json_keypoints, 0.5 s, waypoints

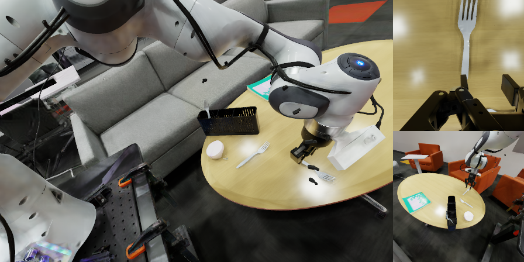R 651 -72 73, -2 30 -96, -100 -5 1, 48. Camera 321 -388 618, 13 79 -60, 85 -40 -33
{"arm": {"points": [654.1, -107.4, 187.9, 685.1, -70.4, 72.9, 617.3, -73.5, 73.6]}}

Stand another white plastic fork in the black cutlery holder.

{"arm": {"points": [674.8, -146.8, 170.7, 707.1, -124.0, 52.4, 639.1, -127.4, 52.7]}}
